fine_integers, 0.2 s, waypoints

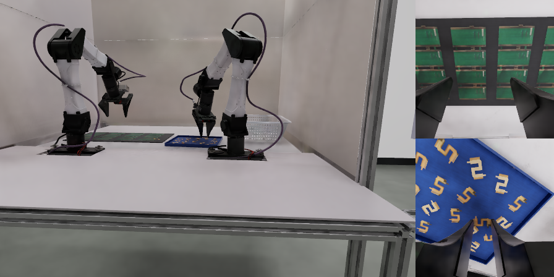R 220 -167 40, 35 17 -92, 44 -90 0, 27. L 334 289 118, 52 -1 -86, -2 -100 0, 94. Camera -890 -273 226, 98 8 -18, 8 -100 0
22021,-16726,4016,-29141,-6699,-5968,2689,33366,28947,11835,30253,-323,8408,9399

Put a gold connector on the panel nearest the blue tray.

23144,-14038,6436,-29356,-5863,-6213,2021,33367,28945,11828,30245,-327,8431,9460
